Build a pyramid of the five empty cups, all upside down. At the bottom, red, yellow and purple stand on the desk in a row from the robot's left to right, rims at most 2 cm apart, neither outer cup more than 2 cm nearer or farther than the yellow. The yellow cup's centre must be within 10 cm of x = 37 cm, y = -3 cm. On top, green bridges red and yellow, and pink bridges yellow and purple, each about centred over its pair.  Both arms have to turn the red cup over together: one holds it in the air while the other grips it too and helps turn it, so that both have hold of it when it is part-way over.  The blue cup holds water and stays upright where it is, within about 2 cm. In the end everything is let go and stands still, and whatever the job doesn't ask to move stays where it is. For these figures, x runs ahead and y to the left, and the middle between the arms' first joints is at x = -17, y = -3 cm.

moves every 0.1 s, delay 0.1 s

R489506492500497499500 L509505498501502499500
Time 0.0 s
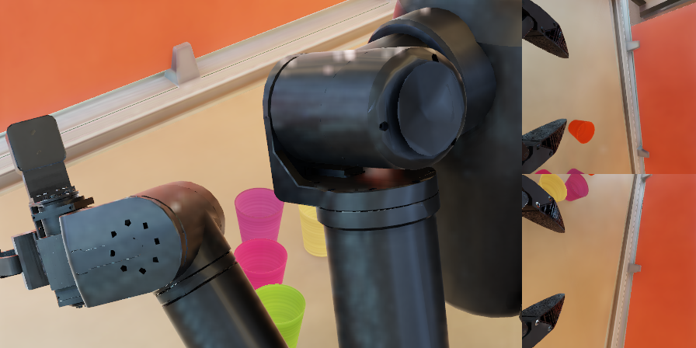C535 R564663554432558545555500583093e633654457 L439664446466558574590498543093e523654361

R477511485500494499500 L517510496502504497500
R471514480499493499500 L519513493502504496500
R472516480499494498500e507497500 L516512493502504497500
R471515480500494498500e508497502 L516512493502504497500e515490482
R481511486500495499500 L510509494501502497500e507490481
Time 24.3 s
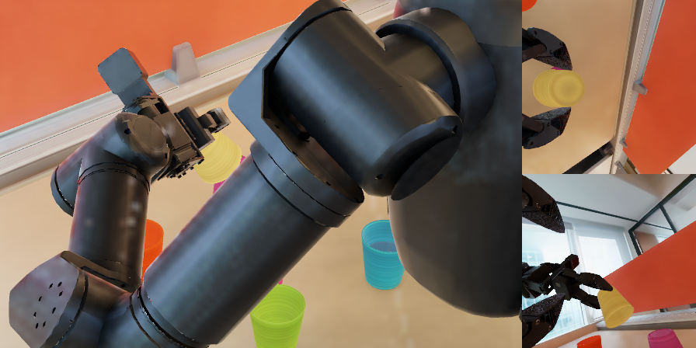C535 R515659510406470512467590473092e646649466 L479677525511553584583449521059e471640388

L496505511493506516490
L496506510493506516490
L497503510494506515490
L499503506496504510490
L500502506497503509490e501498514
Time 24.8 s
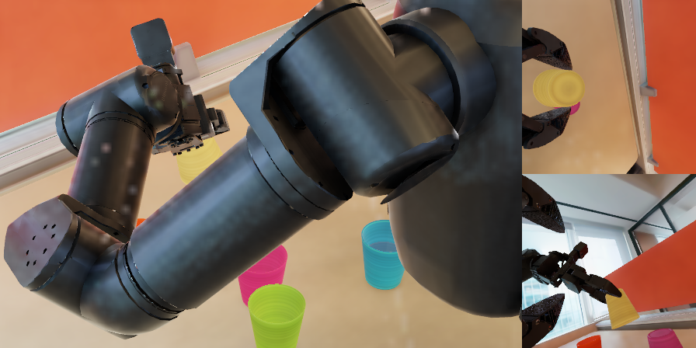C535 R515659510406470513467590473092e646649466 L477679530503565576596477516059e467635400

L498505504495503510490
L500502505496504510490
L499500504498502507490
L501503503497502506490
L500505503496503509490
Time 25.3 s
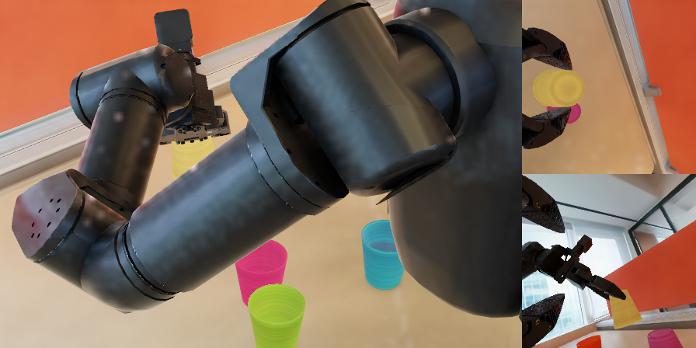C535 R515659510406470513467590473092e646649466 L476681531496569572599492513059e467634406

L500503504497503508490
L502501502498502504490
hold
hold
hold
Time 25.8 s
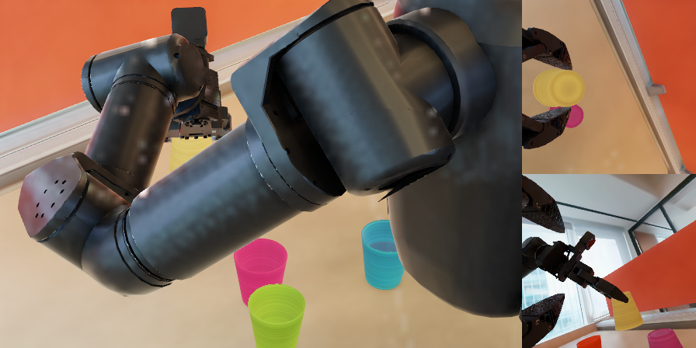C535 R515659510406470513467590473092e646649466 L476682532492572569599501510059e467633409

hold
L499513499
L499525499
L501536496500500499490
L501540496
L500533495
L501530496
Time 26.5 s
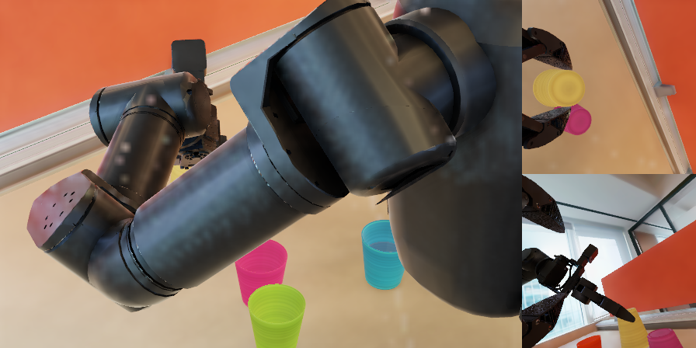C535 R515659510406470513467590473092e646649466 L475697532492571570599501510059e470636408

L502529499
L503527498e511511498
L503521498e510510498
L502510500501500498516
L500503499501500499516
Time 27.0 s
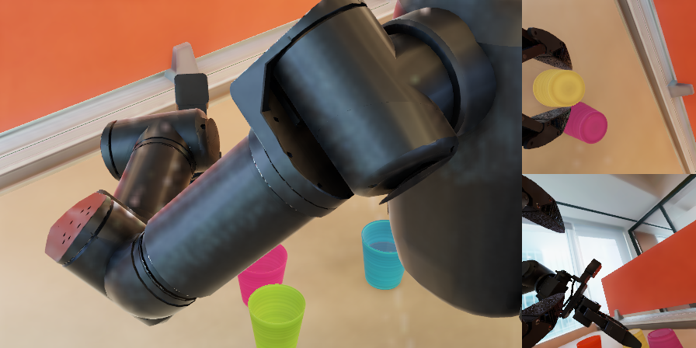C535 R515659510406470513467590473092e646649466 L476707532493571570600501510060e473639407

L500501498500500500513
L499501499500500500506
L500490489
L501480479
L497475468500499500512
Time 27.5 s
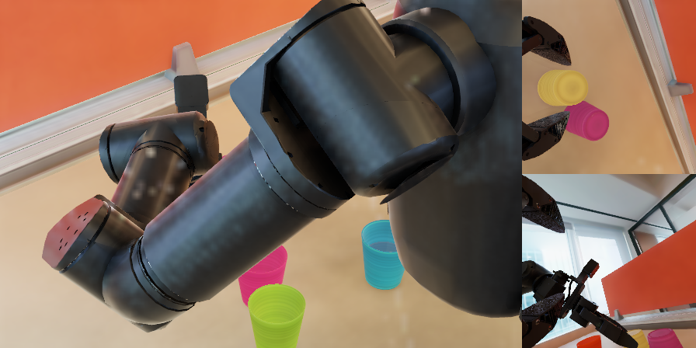C535 R515659510406470513467590473092e646649466 L477705529493571570600500510073e472639404

L494474461500500500512
L491481465500497500517
L490487472501492501511
L493492474500490500507e508508476
L493494474500489499500e510509477
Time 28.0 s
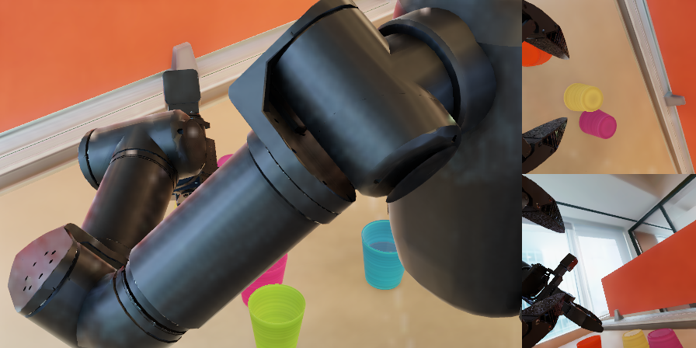C535 R515659510406470513467590473092e646649466 L473695512486571569598501519092e469638388

L491494476501489499500
L491495475500489499500
L491496476500488500500
L491496479500489500500
L494498481500489499500
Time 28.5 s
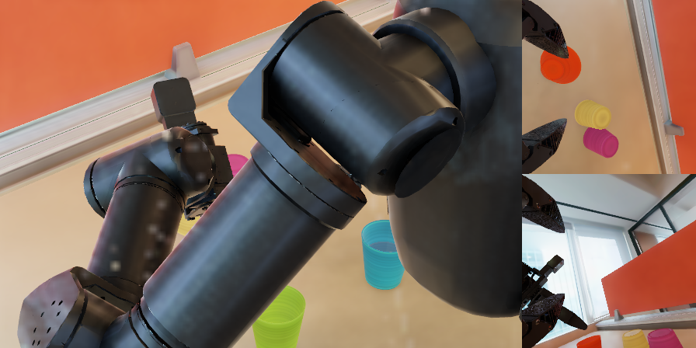C535 R515659510406470513467590473092e646649466 L468693500472571564592501539092e473641378

L493497484501489500500
L498498490500494499500
L499499492500494499500e511508496
L496497492501491500500e514510497
L500499493500493499500
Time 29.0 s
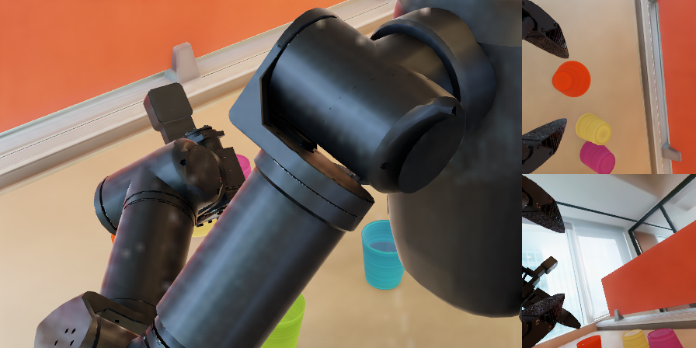C535 R515659510406470513467590473092e646649466 L465692494463571560585501552092e477643374

L499498495500494499500
L498498495501493500500
L500499495501493500500
L501500497500496499500
L500499498500498499500
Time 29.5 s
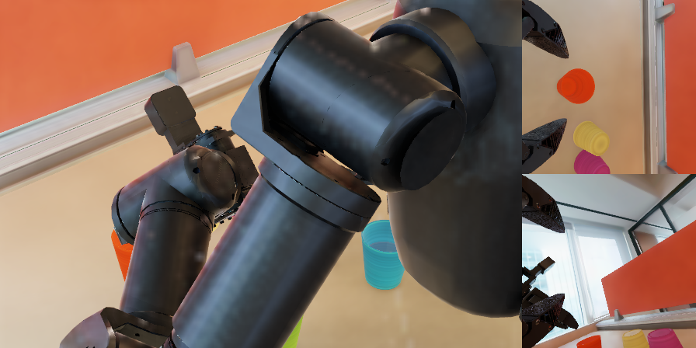C535 R515659510406470513467590473092e646649466 L464691491456571555579501562092e481646373

L498498496500498500500
L499498496
L500499497
L499499498
hold
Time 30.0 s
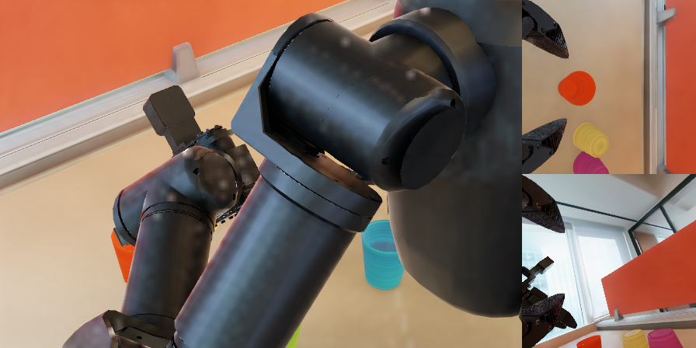C535 R515659510406470513467590473092e646649466 L464691490455571554577500563092e482646373

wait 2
L496510504
L493521508
L492530511
L491531514
L494521510
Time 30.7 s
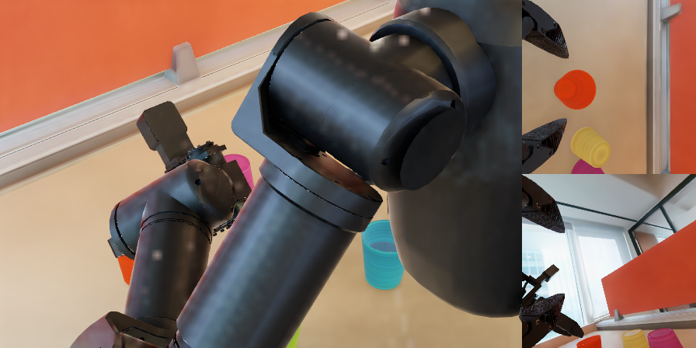C535 R515659510406470513467590473092e646649466 L460701494455571554577500564092e483647376

L494516510
L491517514
L491517512e506506513
L493513510e506505511
L497506506501499499460
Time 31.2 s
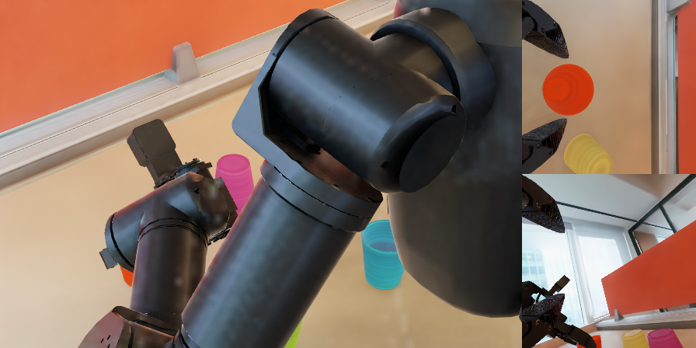C535 R515659510406470513467590473092e646649466 L456708498455571554577500563092e484649380

L498502502500499500460
L500500502500500500460
L500500501500500500460
L500487501500500500460
L500474501500500500460
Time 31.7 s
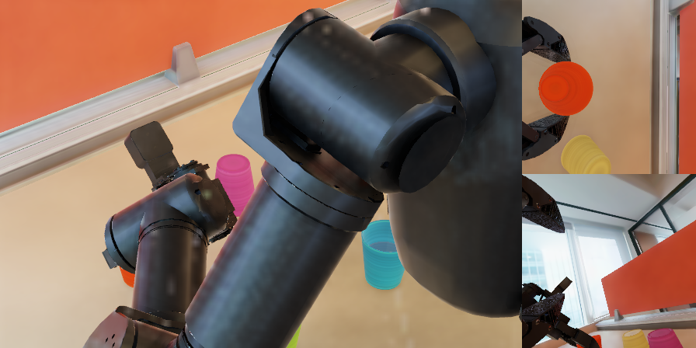C535 R515659510406470513467590473092e646649466 L456709499455571554577500564073e484649381

L500463504506500495490
L501461503510500490490
L499475500507499493490
L504476502508499492490
L513471504511500488490
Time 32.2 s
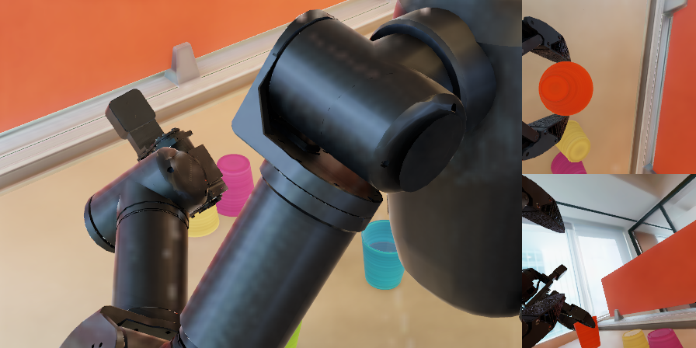C535 R515659510406470513467590473092e646649466 L458693500465570562575482563073e483648377

L506476502508500492490
R499500500 L509478502507499491490e509504494
R497499501 L517473505510500488490e513506493
R497499501 L513479505509500491490
R496498501 L513480504508499491490
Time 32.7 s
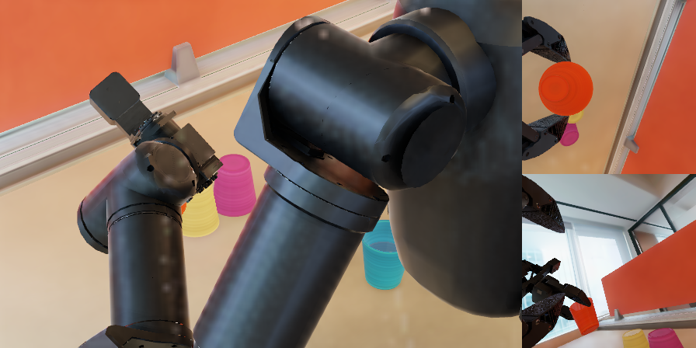C535 R514659510405470512467590473092e645649466 L464681502477565573570459559073e486649373

R496499501 L521475506510499487490
R497498501 L515480506508500491490
R497499501 L515482505508500491490
R496499501 L521476507511499488490
R496499501 L517482505509500491490
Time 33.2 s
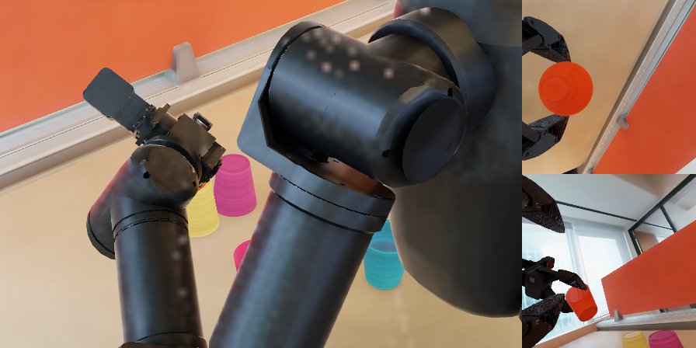C535 R513658510406470512467590473092e644650466 L474670506488555583559437550073e491651371

R496499501 L517482505508500490490
R496499501 L520476506510499487490
R497499501 L517480505508500491490
R497499501 L514484504507500492490
R497499501 L514482505508499491490e518506501
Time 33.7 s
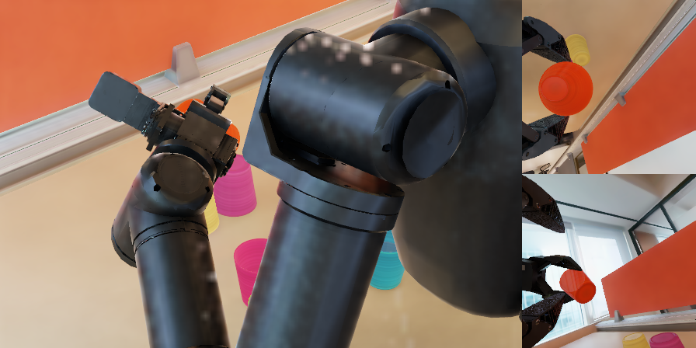C535 R511658510405470512467591473092e643650467 L482660508497544590547422540073e497653370

R497499501 L515484504507500492490e519506501
R498499501 L512487503506500494490
R498499501 L509489503505500495490
R498499501 L508491502504500495490
R498499501 L506492502503500496490
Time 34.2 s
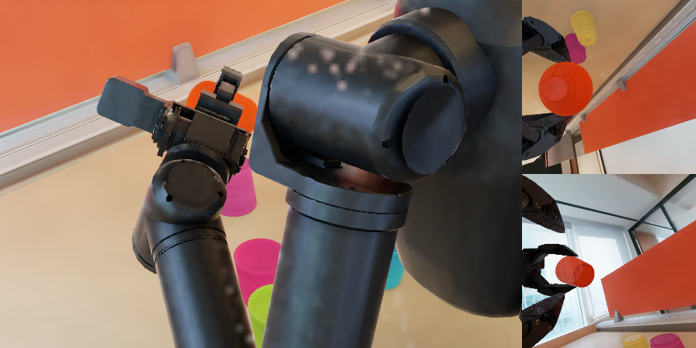C535 R510657510405470512468591473092e642651467 L488654510501535594538413532073e503655370

L505493502503500497490
L505493502503500497490
R499500501 L505494501502500497490
L504494501502500497490
R498500500 L504495501502499497490
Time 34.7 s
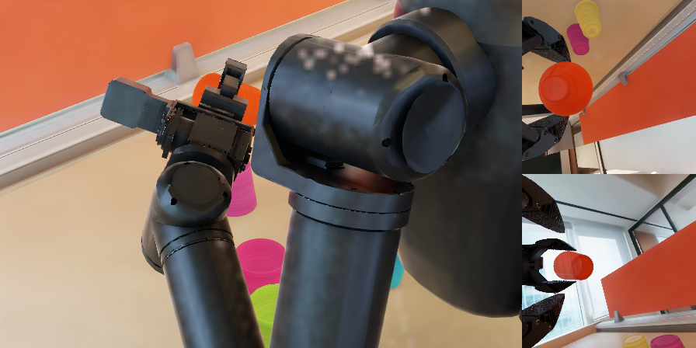C535 R509657511406470512467590473092e642651467 L490652510503532595534410529073e505655370

L503496501e497498496
L503497501e495498496
L503499500
L502498501
L501498501
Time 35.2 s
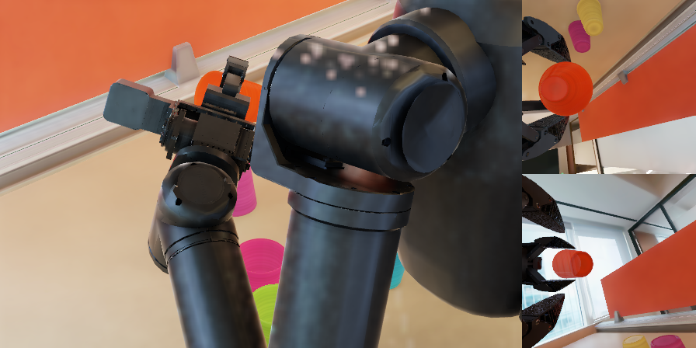C535 R509657511406470513467590472092e640651467 L491651511502531595532410528073e505655369

L501498501
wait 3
R492497502
R483495503
R478492503
R476491503
R476491503500499500492
R479492503500499500492
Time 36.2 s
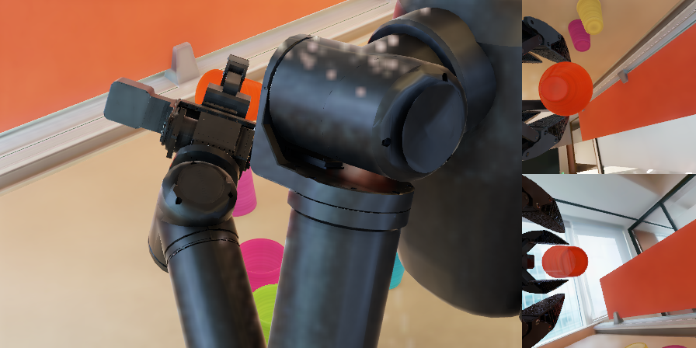C535 R498655512405471512468591472091e634654468 L491651511502531595532410528073e505655370

R487494503500500500494
R489495501500500501492
R489495501500500501494e496500510
R491496501500500500495e498499512
R496497499501499500460 Le496498497
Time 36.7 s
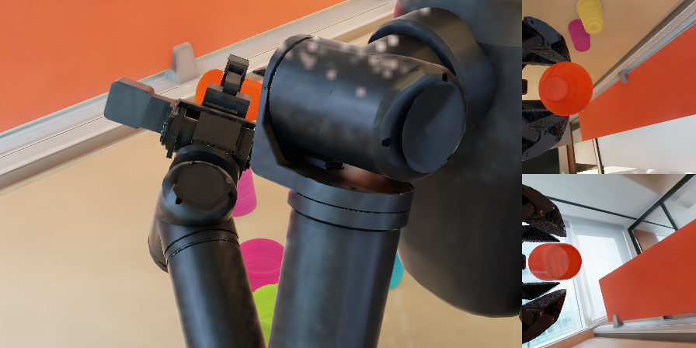C535 R492653513405471513468591472080e630655471 L491651511502531595532410528073e505655370

R499498499500500500460 Le495498497
R501499500500500500460
R501500499500500500460
R501499499503500498460 L501500500503501497490
R501499500505500495460 L501500500505501495490
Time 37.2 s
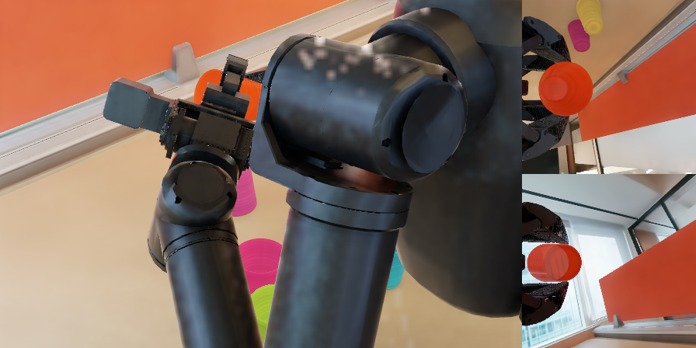C535 R492652513405471512469591474060e631655473 L490651511503529596531409527073e505655368

R501499499508499490490 L500501499508500490490
R501499499510499488490e514494508 L500501499510500487490
R501499499511500487490 L501502499511500487490
R501499499511500487490 L501502499511500487490
R502499499511499487490 L501503499510500486490
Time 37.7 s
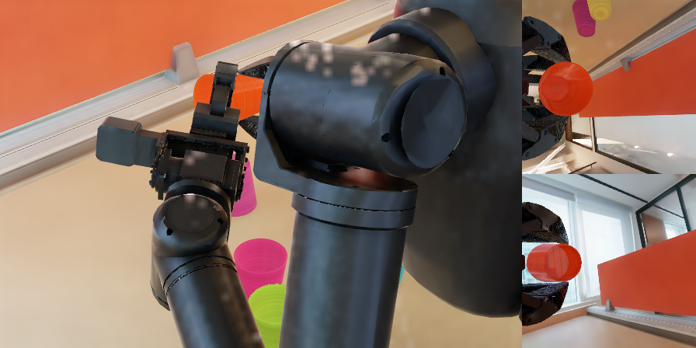C535 R492651513401489509489599490060e635653476 L490651511507510599512401509073e509655366

R502499499511499487490 L501502500510500486490
R501498499511500487490 L501501500511500487490
R501498499511500487490 L501501500511500487490
R501498498511499487490 L501502500510500487490e499500501
R500498499511499488490 L501502500510500486490e496500502
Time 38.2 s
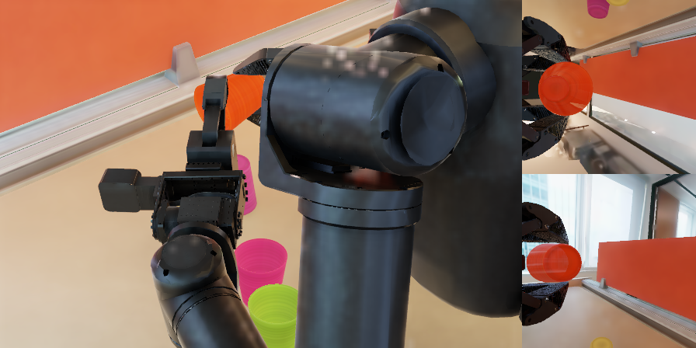C535 R492650513401512508513599510060e637651480 L490651511507489599488401490073e513656367

R500498499512500488490 L501502501511500487490
R500498499512500487490 L500501501511500487490
R500498499509500490490 L500501501508501489490
R500499499506499493490e493501505 L500501501506500493490
R500499499503499496490 L500501501503500496490e493499501
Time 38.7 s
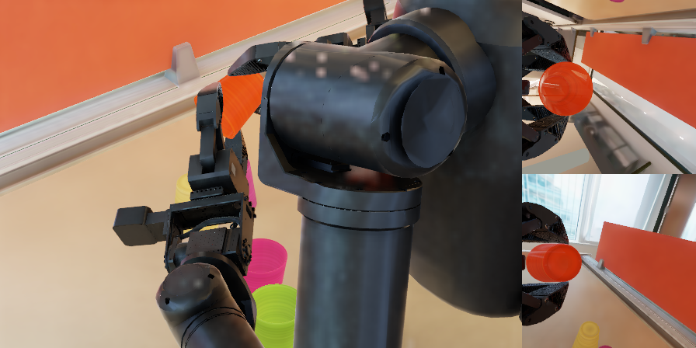C535 R492650513405529512531591527060e636650485 L491651510503471596469409473073e513656369

Le492499499
hold
hold
hold
L500500500500500500520
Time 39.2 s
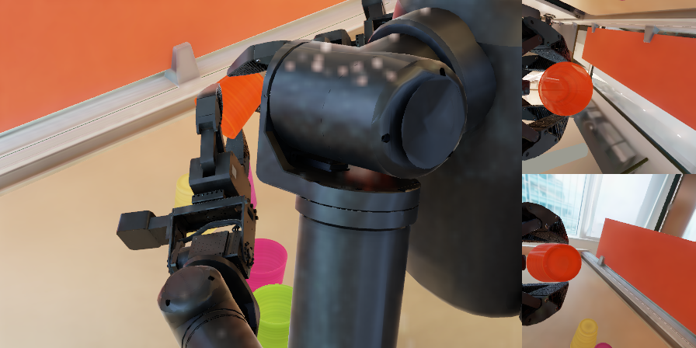C535 R492650513405530512532591527060e635650486 L491651511503470595468409473073e512656369

L500500500500500500520
R493506500501499500490 L499504487500500500518
R486511501502499500490 L498509473500500500509
R482515501508493499490 L499515469497500504500
R482515501513488497490 L500515472495500508500
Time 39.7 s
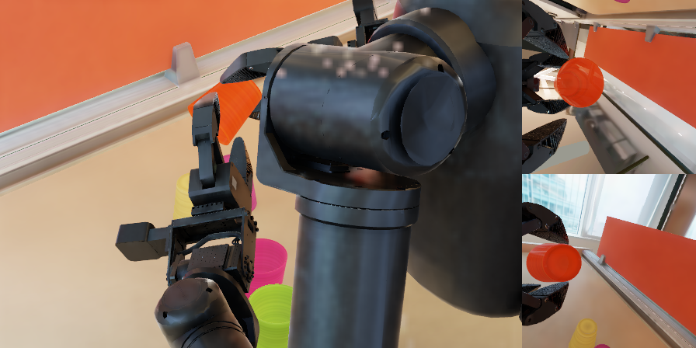C535 R488653512405530510532590531060e632651487 L491653504504470595468409472092e511654364

R483515506515488496490 L501513475493502513500
R482513505515488497490 L503513477492503516500e486485473
R482515504514487497490 L503514478491503517500
R482515505514487496490 L504515478491502517500
R482515506515488496490 L504515478491502518500
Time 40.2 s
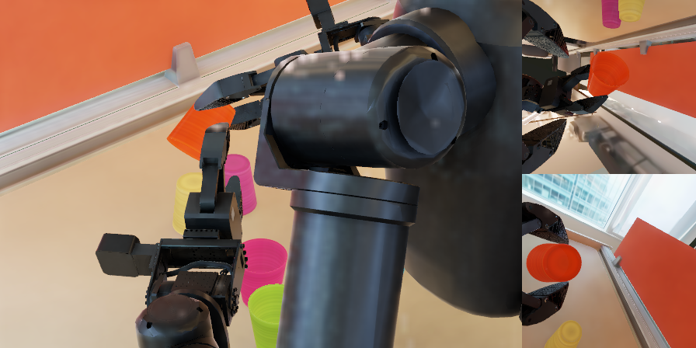C535 R478662513407536494525574562060e622646503 L493660492514486598494401486092e506647350

R482513505515488497490 L505515479491503518500
R483514504515487497490 L506515480491503517500
R482514504515487497490 L506515480491502517500
R481513503514487497490 L507516480491502518500
R481513502514487497490 L507516480491503518500
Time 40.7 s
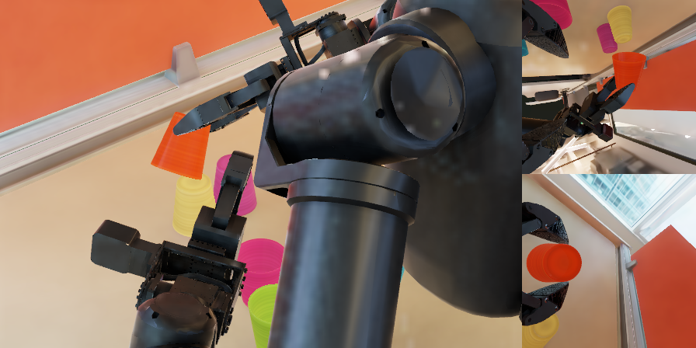C535 R470669514411543484512555583060e611640513 L497666483521505598523403500092e504639340

R481513503515487497490 L507515480491503517500
R482513502514487496490 L506515480491502517500e504485484
R484512501514487496490 L507515481491503517500e506486485
R486510502515487497490e474486507 L508515481492503517500
R488509501515487497490e476487506 L507514481492503517500
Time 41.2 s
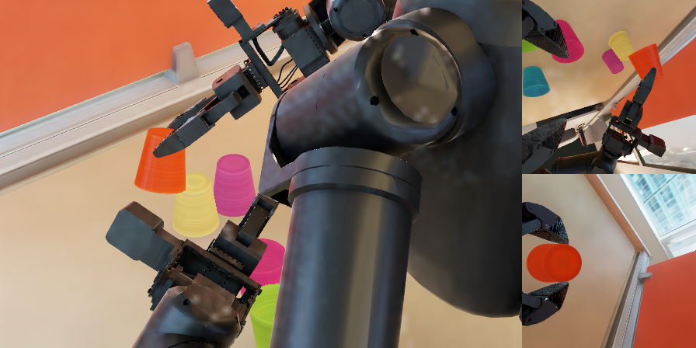C535 R461677514420555476491528595060e595631520 L502675472521529594555418513092e504630332

R489508500514487497490 L508515480491502517500
R491507500514487496490 L507514480491502517500
R492506500515487497490 L509514480491503517500
R493505499513488497490 L508513482492503517500
R495505499512489497490 L508512483492503516500
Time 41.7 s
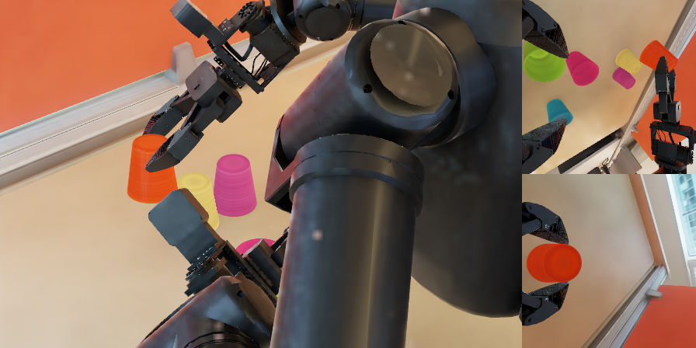C535 R457681514430567474470505595060e586625523 L505683463512549586579443521092e505623326

R496502500507494499490 L509512484491503516500
L508510486492503516500
L507505492496502509500
L506505493495502509500
L503507491493503513500
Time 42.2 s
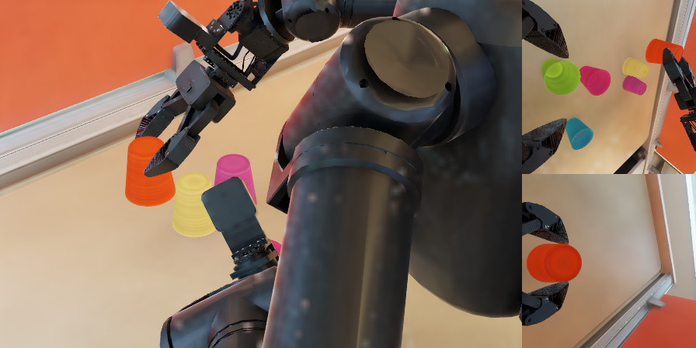C535 R456682514432569474465500594060e583622523 L508688457502561579591467524092e504620325

L504503495495503510500
L503503496496502509500
L502503496495502510500
L503503496495502510500
L501500499498501507500
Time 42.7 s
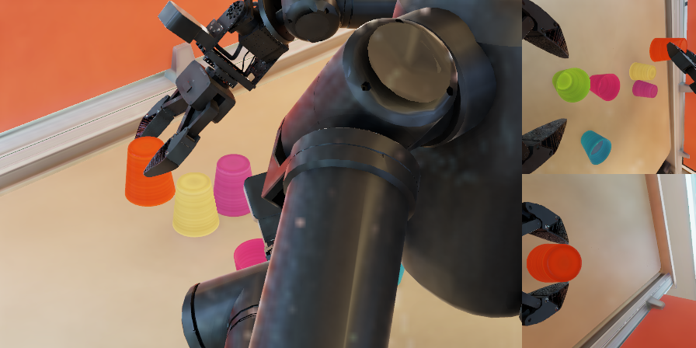C535 R456682514432569474465500594060e583622523 L509690454492568573597487522092e502622326

L502501498497501507500
L501503496495502510500
L502501498497502508500
L502500500499500503500
hold
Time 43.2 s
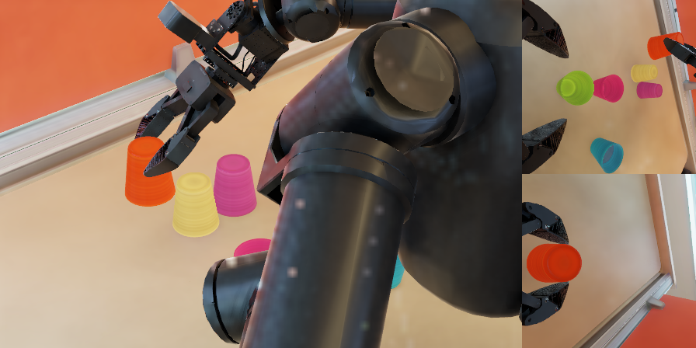C535 R456682514432569474465500594060e583622523 L510691453486571569598499520092e502625328

hold
hold
hold
R499513500 L497510505
R499526500 L497521509
R501537498 L496527512
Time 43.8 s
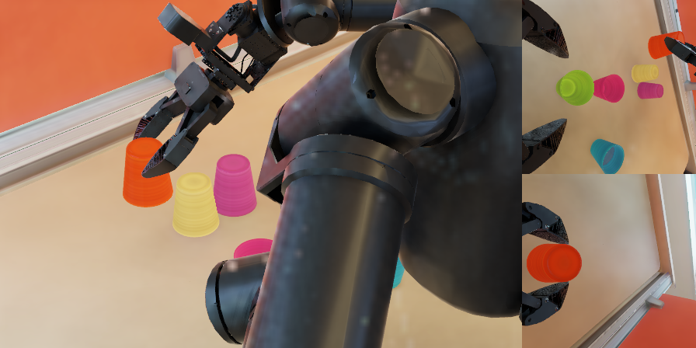C535 R456684514431568475465499594060e582623522 L509693454486571569598500521092e502627330

R501539497 L497527514
R501534498 L497522513
R502532498 L497520515
R501531499499500498490 L496521517
R502526498 L496517515
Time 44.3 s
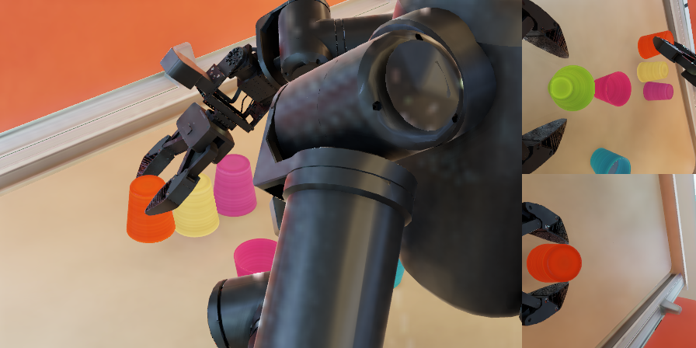C535 R456703514432569474464500593060e580628517 L507706462486571569598500521092e504636337

R501519499 L498513512
R501510499500500500514 L499507507500500501460
R501504499500500500514 L499504502500501501460
R500500499500500500512 L500502500500501500460
R500500500500500500506 L499501499499500500460
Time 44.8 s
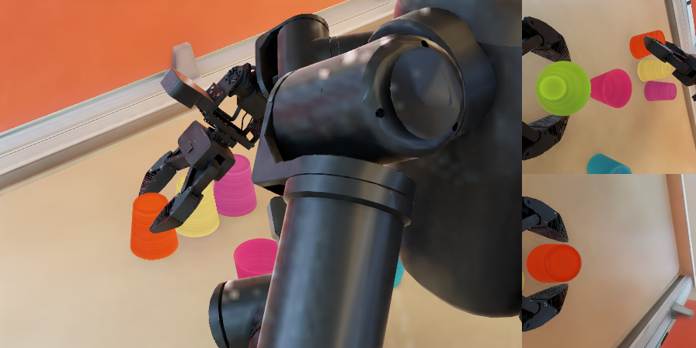C535 R456707514433569474464501593069e578629515 L507709465486570570598500520073e505640340

R504486501 L499487499499500500460
R508472503 L499472499500500500460
R515460506496503502511 L498460502503499497490
R521457507492506503511 L498459501504498494490e510495492
R530464507488508504517 L494460505506496489490e515497492
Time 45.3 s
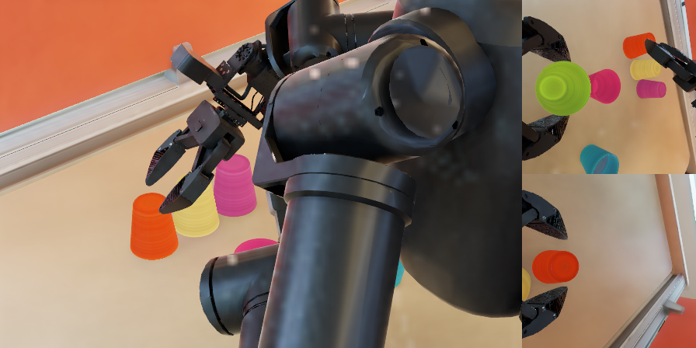C535 R462694515431567472468506595080e588628520 L508696465489570570598495521073e506639339

R535470505486509505512e550511503 L495461509508494484490
R538480504486509503507e548513497 L488469513508494487490
R535484502487508503500 L488475516507495488490
R528488503490506503500 L490481514505496490490
R529490504490507503500 L487485518505496491490
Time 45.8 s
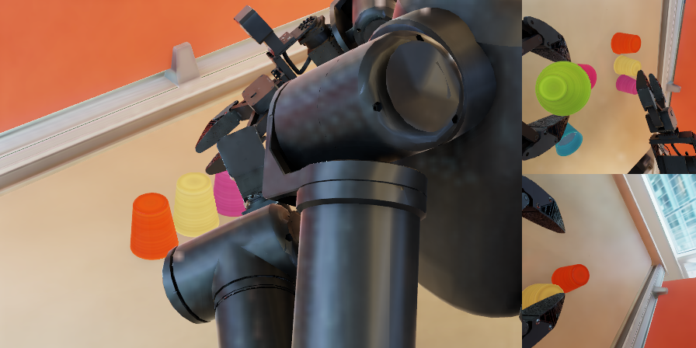C535 R479684516423555468480527594092e610631521 L506681471500562578591467526073e511641341

R532488503488508503500 L487487523506496488490
R530492504490506502500 L487488522506496490490
R529491504491506502500 L487490522506496490490
R532488502489507503500 L490490524506496488490
R530491503490507502500 L488492522505496490490
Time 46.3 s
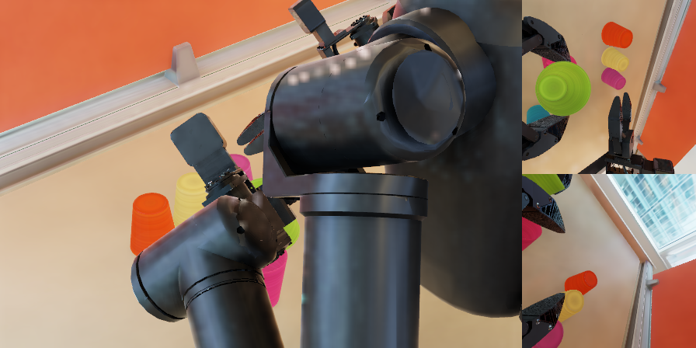C535 R494677517416544467489545588092e628630519 L502675483508553585580446526073e513648349

R530493503490507502500e533497488 L488492522506496490490
R532489502489507503500e535494486 L489491524506496488490
R531492502490506502500 L490492522505497489490
R531492502490506502500 L489492520506497489490
R533490501488507503500 L490492520507496487490
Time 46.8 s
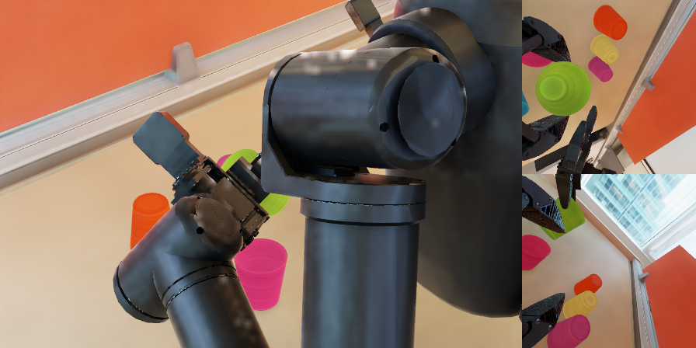C535 R508673518411535470496560580092e643626514 L498671493512543589568431524073e513653358

R530493501490506502500 L491494517505496489490
R530492499489506501500 L492494517506496488490e497503509
R532488499486507503500 L491492518507495485490e496502508
R523494499491505501500 L496498511504498490490
R509496492490506501500 L496497511505497490490
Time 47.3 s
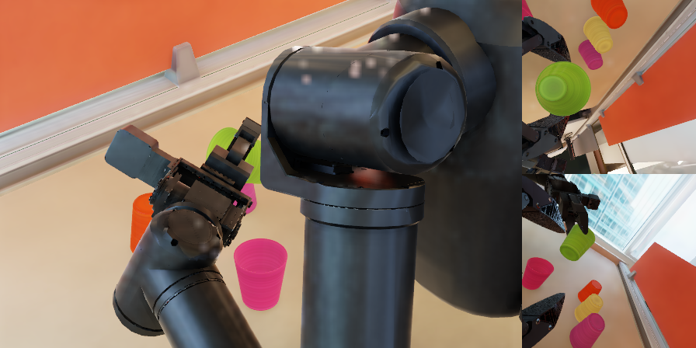C535 R523667519406524474501575566092e657617510 L494668501514530594548415520073e513655364

R499488488486508503500e509504487 L495494514508496485490
R491494486484508503500e503518483 L495495514508495482490e502502505
R482496490484509504500 L494496512508495483490e499500502
R481498491484509504500 L498499509508496484490
R484498492485509505500 L498499508507496484490
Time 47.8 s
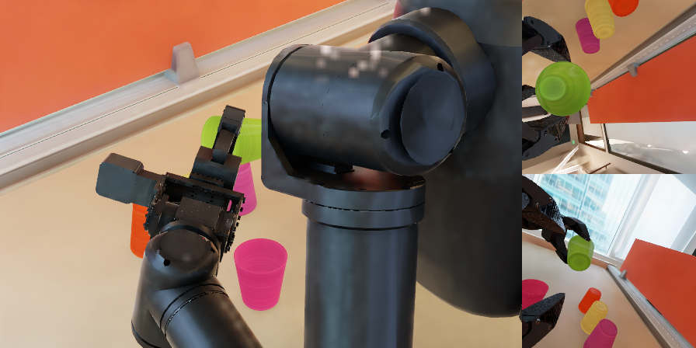C535 R518664514402512486505591541092e659622503 L491664508512511599520402508073e515656367

R491499495491505503500 L499499505504497489490e497499499
R492501495490505502500 L498500504504497491490e493498496
R491499498488507503500 L500501504504498491490
R493500495490505503500 L501501504503499492490
R494500496491505502500 L500499502502499496490
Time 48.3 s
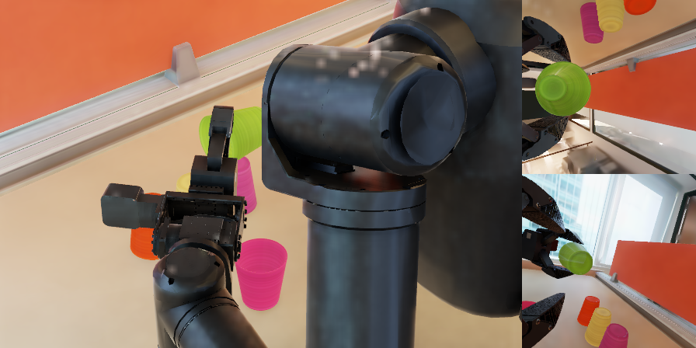C535 R514664513400505495504597524092e657630496 L491664510508502600502400501073e516656368

R494500498490506502500 Le487497494
R494499495489506503500 Le484496492
R496500497493503501500 L503500500
R496500497493503501500 L501498501
R495499498492505502500 L498499500
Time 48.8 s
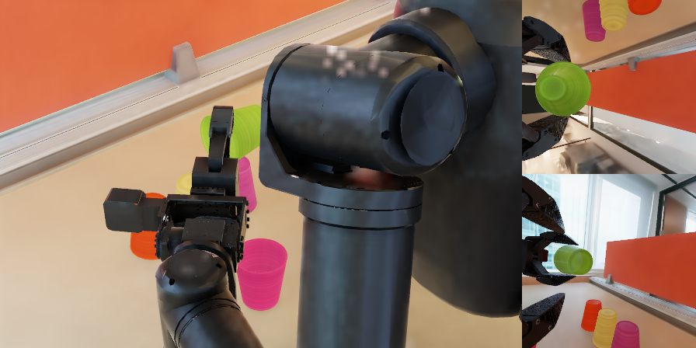C535 R511664512400502503502600508092e656635490 L491664511508500600500400500073e513656367

R495499496492505502500
R498499497495502501500 Le489497495
Le491497496
L502500500
hold
